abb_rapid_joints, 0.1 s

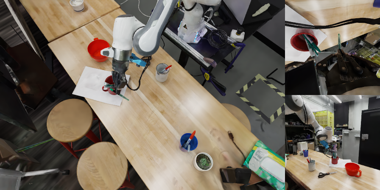R joints 26 18 -16 -116 59 160 -25, 695 129 168, 50 32 -80, 14 89 44, 9. Camera 886 531 962, -30 -34 -89, -75 66 0
MoveAbsJ [26.0,18.0,-16.1,-115.8,58.5,159.5,-25.1], vmax, fine, tool0;
g_MoveTo 9.4;

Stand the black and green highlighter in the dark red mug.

MoveAbsJ [21.2,7.3,-14.4,-126.6,63.6,166.3,-58.2], vmax, fine, tool0;
g_MoveTo 0.0;
